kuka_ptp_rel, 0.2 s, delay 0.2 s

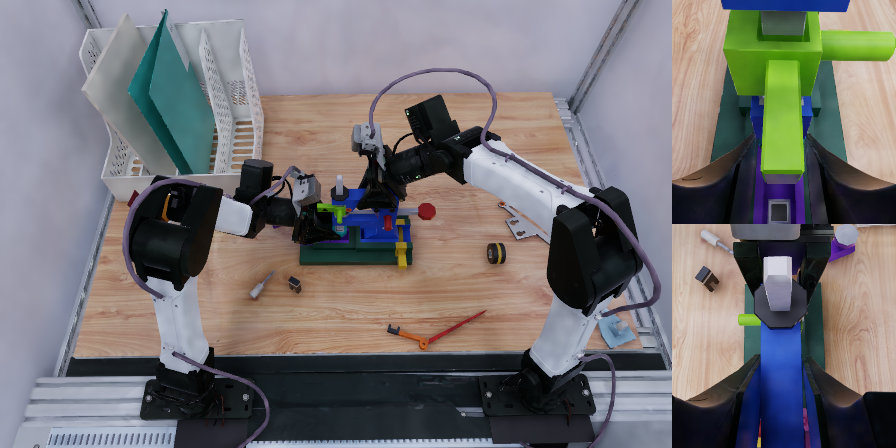R joints 29 102 82 -30 -48 -42, 329 3 174, 1 86 -52, 100 -2 0, 26. L joints -15 111 50 23 72 35, 329 53 64, -2 -98 -19, -100 2 3, 30. Camera -200 51 920, 53 0 -85, -1 -100 -1

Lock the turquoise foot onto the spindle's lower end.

R: GRIP(0.0)
L: PTP_REL {A1 0.08, A2 0.02, A3 -0.04, A4 0.00, A5 0.05, A6 -0.07}
L: GRIP(0.0)
